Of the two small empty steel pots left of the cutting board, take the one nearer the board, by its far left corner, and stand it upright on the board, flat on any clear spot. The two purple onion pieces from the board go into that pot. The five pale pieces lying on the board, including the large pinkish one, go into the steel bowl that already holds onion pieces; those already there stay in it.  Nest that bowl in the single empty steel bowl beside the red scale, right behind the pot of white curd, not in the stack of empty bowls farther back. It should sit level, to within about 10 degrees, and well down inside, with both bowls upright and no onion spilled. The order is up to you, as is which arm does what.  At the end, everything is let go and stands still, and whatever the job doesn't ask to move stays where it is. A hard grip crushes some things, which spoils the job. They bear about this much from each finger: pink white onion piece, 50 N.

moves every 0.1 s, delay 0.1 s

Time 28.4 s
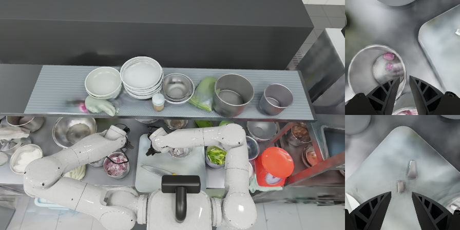C560 R481792357483597518575500566034e567709340 L438784364499596529589514456026e394682292

R497523503500489500500
R498519503500493499500
R499517502500497499500
R499510500500498500468e494496501
R501505500499500500468e496492501
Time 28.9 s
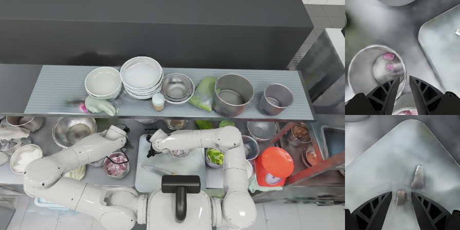C560 R479801358481597516566500575026e565714340 L438784364499596529589514456026e394682292

R502501502500500499482
R501501501500500499489
R500501500500500500489
R500501501500500500489
hold
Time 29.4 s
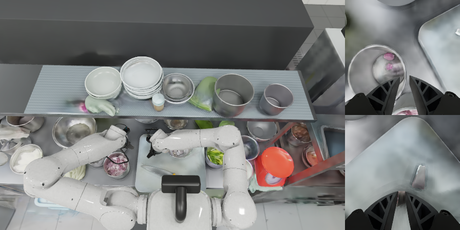C560 R479801359481597516566501575013e565711340 L438784364499596529589514456026e394682292

R502490499
R503479498501501499490
R512460498503503499490
R521449497505505500490
R539457501506506502490
